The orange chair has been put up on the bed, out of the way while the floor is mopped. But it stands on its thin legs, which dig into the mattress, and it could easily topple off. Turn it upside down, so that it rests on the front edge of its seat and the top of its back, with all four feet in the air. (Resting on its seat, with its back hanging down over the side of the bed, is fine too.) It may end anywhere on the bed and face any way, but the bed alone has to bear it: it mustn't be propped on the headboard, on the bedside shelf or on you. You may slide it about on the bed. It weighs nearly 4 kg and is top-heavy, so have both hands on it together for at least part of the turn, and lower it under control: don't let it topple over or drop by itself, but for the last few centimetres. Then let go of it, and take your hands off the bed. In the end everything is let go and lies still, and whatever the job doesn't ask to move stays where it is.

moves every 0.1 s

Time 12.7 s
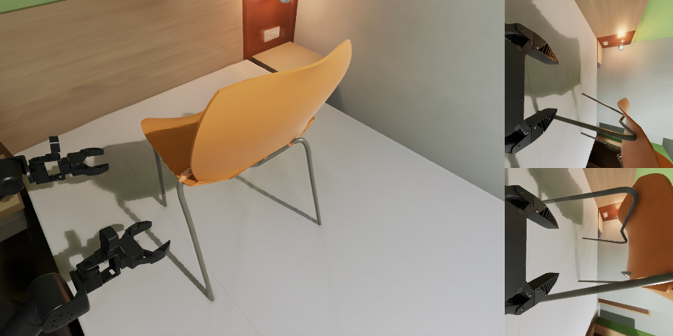C547 R431700367564526572575503433094e331698266 L357702450582525551553497415095e241700367

R505505497498501497500 L508494498504503501500
R511510495496502494500 L516489495507505502500
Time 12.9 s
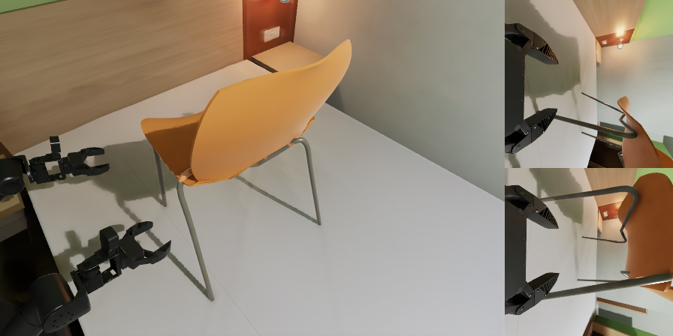C547 R433701366565525571574499433094e332698265 L359701450583524550551500414094e241699369

R517520490493503488500e515495478 L531478490515510505500
R520527487491504483500e519493473 L541472485521514507500e500486550
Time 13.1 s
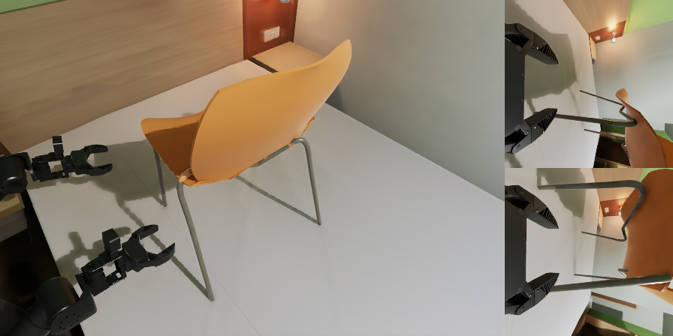C547 R438703364570521568571488430094e335697261 L366696448586522546544512411094e242698375

R519535481490503481500 L547465481525516507500e503481557
R515535481491501482500 L547466479528516509500
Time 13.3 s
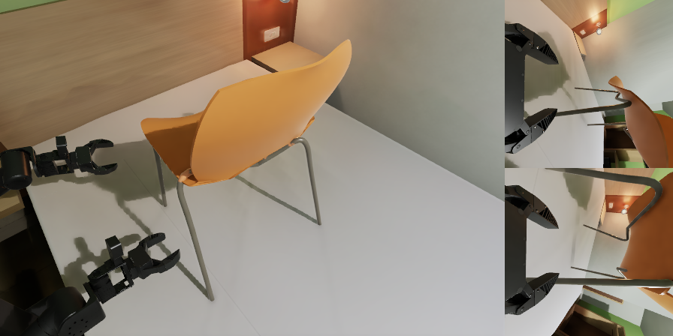C547 R442709360574514566567474430094e337696257 L375690444590519540533531411094e243694387

R515535475494501485500 L547464476530516509500
R515532472498502488500 L544462477530516508500
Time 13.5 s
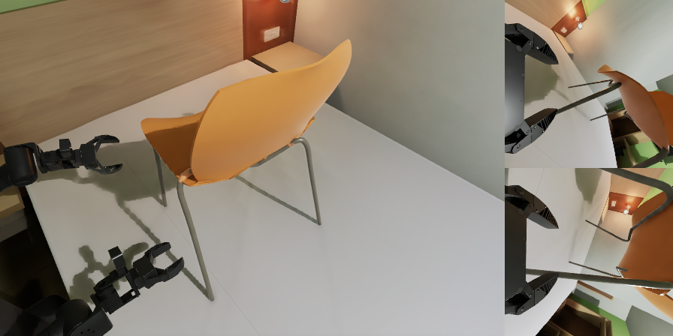C547 R445714355576508565563465430094e339695255 L384683439593517534521552417094e247689395

R513532468502502492500e510496493 L541462476530515507500
R512529467505502496500e511496496 L539461476531514507500
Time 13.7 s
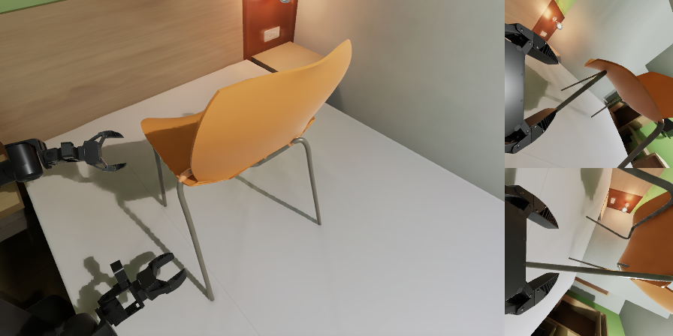C547 R447720349577502564560464429094e340695254 L392675435595515528510569429094e251684402

R510524466507503498500 L534464477530512507500
R507521466509505500500 L530466479530511506500
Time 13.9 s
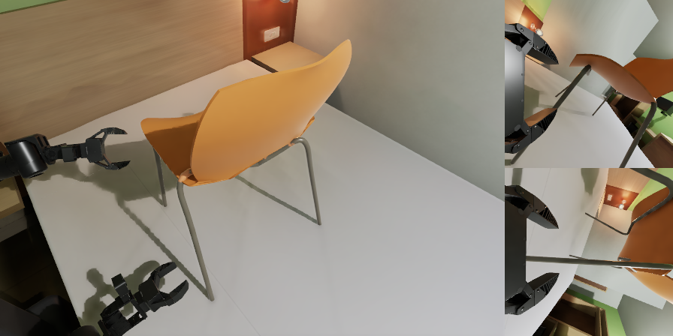C547 R448724342578497562558468425094e342694255 L398668430596514523501583445094e256678408

R506516471507505500500 L522477484523508505500
R505510478505504500500 L514484490516505504500
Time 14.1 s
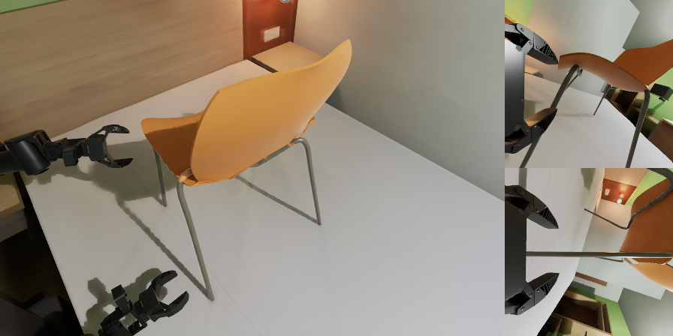C547 R449727336580494560556471422094e342695256 L402664427597514520496591458094e259674411

R503503489503502500500 L506493496507502502500
R501501497 L502497499
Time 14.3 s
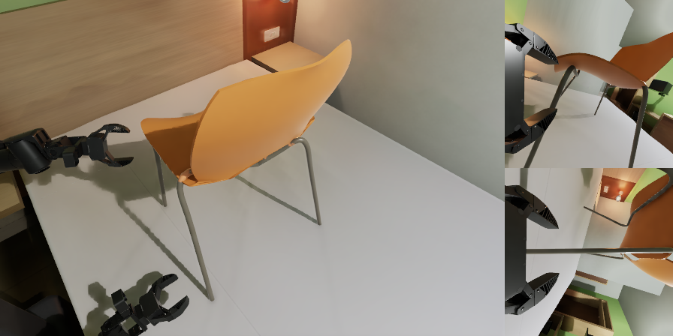C547 R450728335581493558555472421094e342695256 L403662426597514519494592461094e260672412

R500499501
hold
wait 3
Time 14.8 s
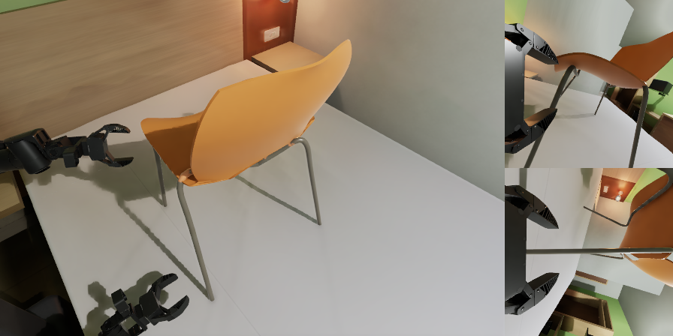C547 R450727335581493558555472421094e342695257 L403663427597514519494592461094e260672412

R506499503500499500460 L504494496506502501500
R511499507500499500460 L508489492512504502500
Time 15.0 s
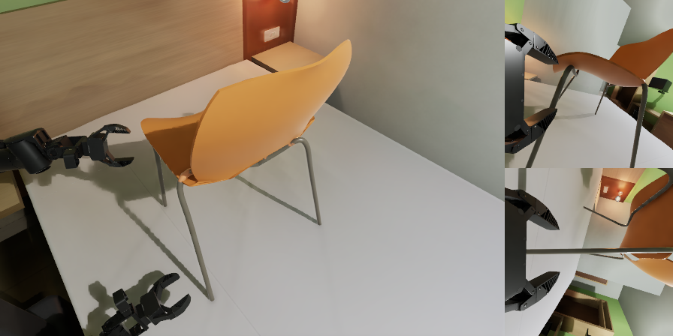C547 R451727335581493559555472421083e343694258 L404662425597514518493594467094e261671413

R519498513500499500460 L513480485522506503500
R524498519500498501468 L516476482529507504500
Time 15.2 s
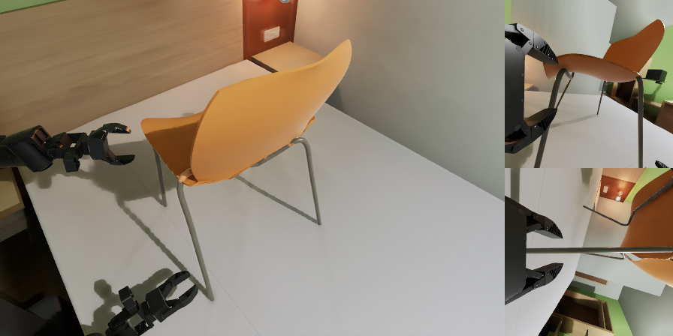C547 R455727338580493560556473422054e347693262 L407658422598513516489598484094e263667415

R527497522499498501484 L516476482532507506500
R527497521499499500492 L514480487532506507500
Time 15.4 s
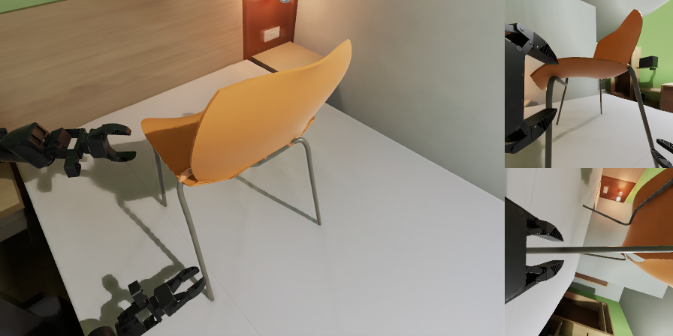C547 R461726342580494560557472422044e352692268 L410653419598514515485599507094e266662418

R520499517 L509485492525504505500
R514500513 L505490496518502503500
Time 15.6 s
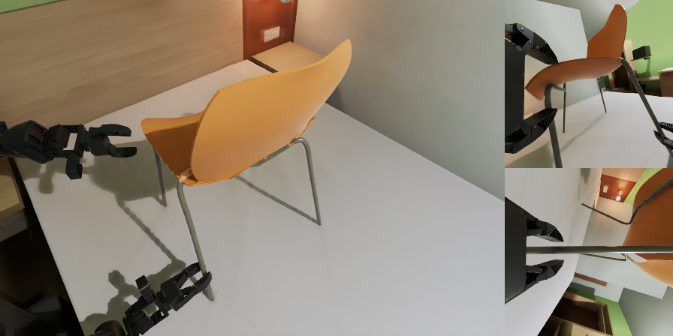C547 R465726345579494560557472422043e357689273 L412650417598515515482596523094e268657420

R507502506500499501460 L502497499509500502500
R502502503500499501460
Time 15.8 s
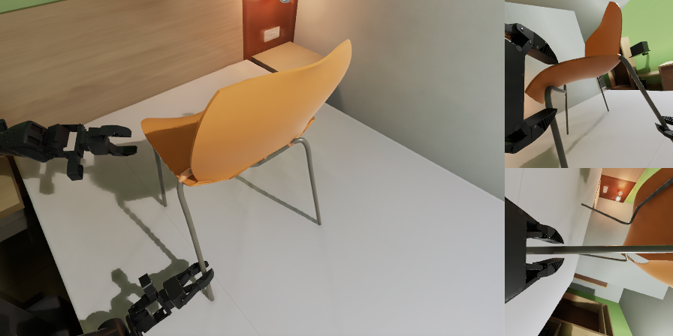C547 R466726346579494561557473423024e359688276 L412650417598515515481594528094e268656420

R500502500499500500467
R500501500499500500486
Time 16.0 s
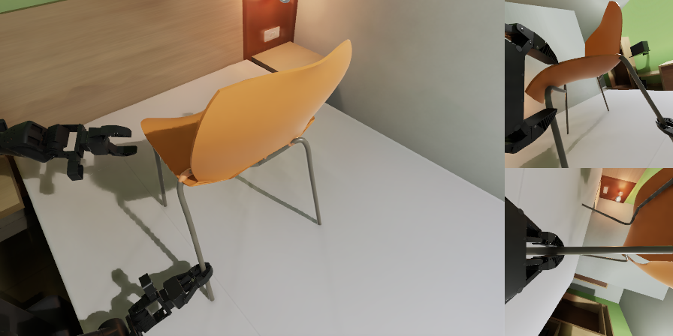C547 R466726346579494561557472423014e359687276 L412650417598515516481594528094e268656420

R500501500500500500487
R500501499500500500487
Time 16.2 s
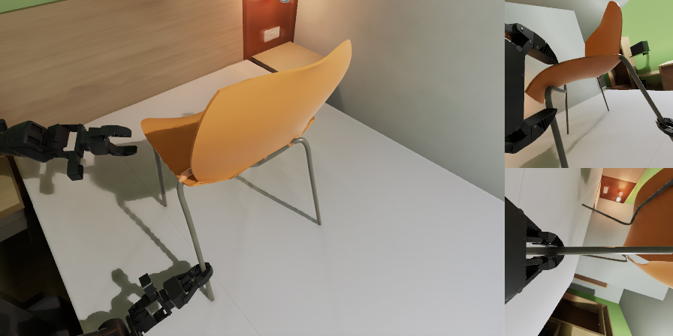C547 R466726346579494561557472423014e359687276 L412650417598515516481594528094e268656420

R500501499
hold
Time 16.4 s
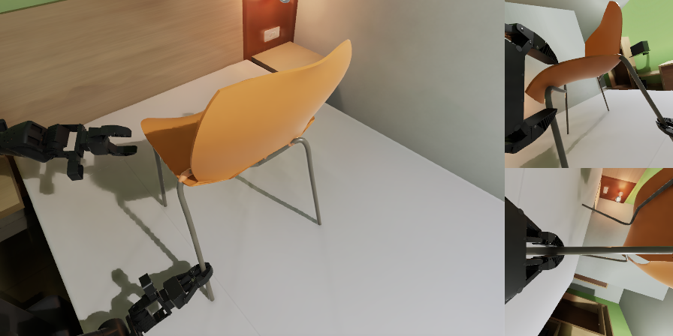C547 R466726346579494561558472423014e359687276 L412650417598515516481594528094e268656420

hold
hold
R501497500 L501496498502501500500
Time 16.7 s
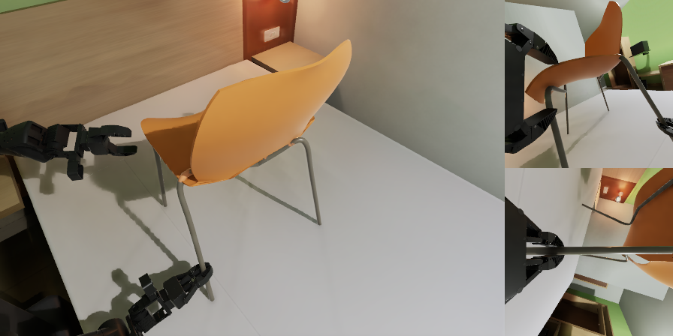C547 R466726346579494561558472423014e359688276 L412650417598515516481594529094e268656420

R502494501499500501490 L502492496504501499500
R504485502498500502490 L504485493507502498500
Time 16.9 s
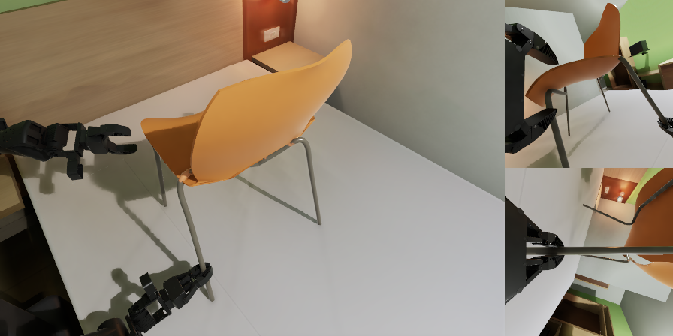C547 R466726346579497561558472424014e357689273 L413648416598514515482593532094e269655420

R506477503498500502490 L506481489510503498500
R505469504499500501490 L508472485515504497500
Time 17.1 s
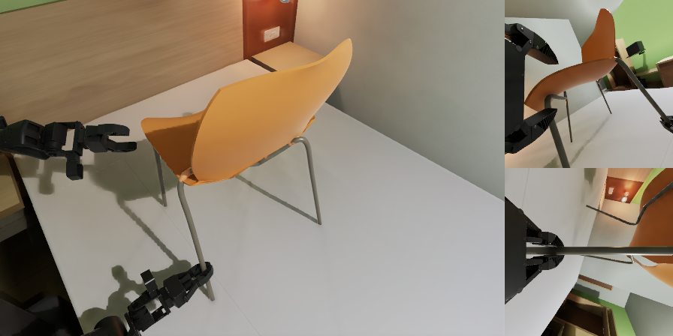C547 R467725347579503561559471425013e354690268 L414643414598510514485590541094e270653421

R506462504 L508468482518504497500
R497463504502501497490 L508464479520504496500
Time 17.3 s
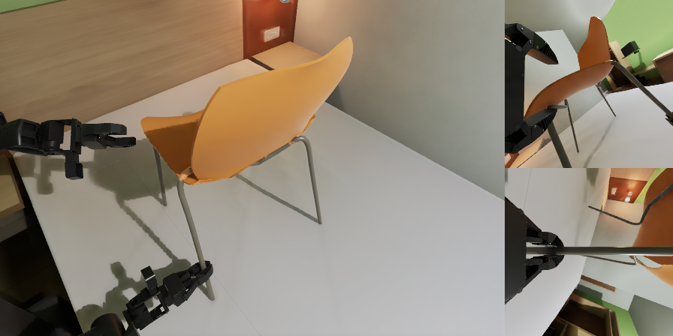C547 R466724347579506561560471425013e353691264 L415636410599506513488584553094e272650421

R490466505503502496490e492502483 L508461478521504495500
R479469507504504495490e486505484 L507461478521504495500
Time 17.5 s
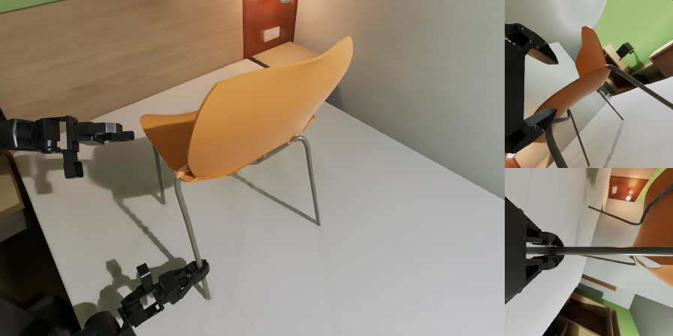C547 R463722347581507559558471424013e350692261 L417628405599501511493575565094e275646422

R472471508504505495490 L506461478522504496500
R466473512503506496490 L504462478522503496500
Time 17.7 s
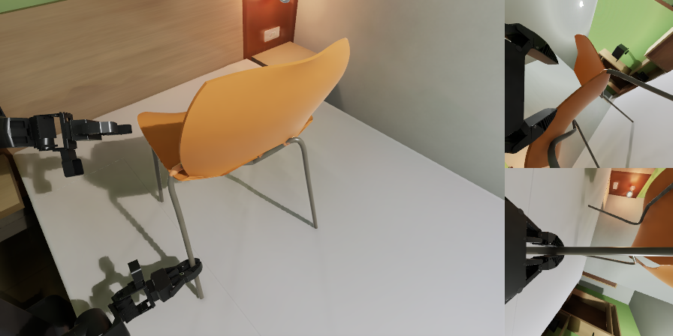C547 R456722348583507555554471421013e345694258 L418621401600496508496564577094e276641422

R465473514503506496490 L503462479522502495500
R465472516504505495490 L502465479522502495500
